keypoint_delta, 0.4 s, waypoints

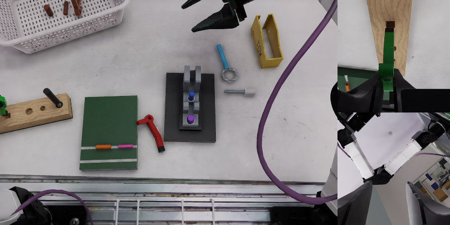R 42 443 363, -90 41 -16, 42 72 -55, 42. L -381 576 246, 0 100 -1, -22 2 97, 12. Camera 690, -1 93 36, 100 1 0

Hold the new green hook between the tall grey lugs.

R500504501499495495498495495 L612422474491480565470493590
